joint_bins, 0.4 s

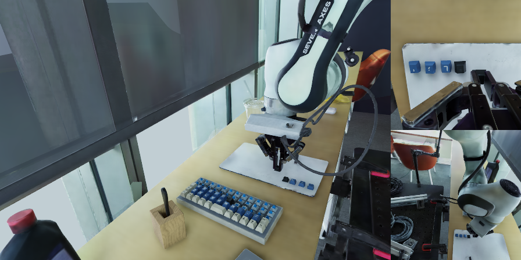R joints 4 33 -8 -129 10 161 79, 522 -48 49, 0 -2 -100, 100 -2 0, 14. Camera 352 557 450, 56 -72 -41, -81 -57 -9

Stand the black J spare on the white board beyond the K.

127 131 129 129 129 130 128 0
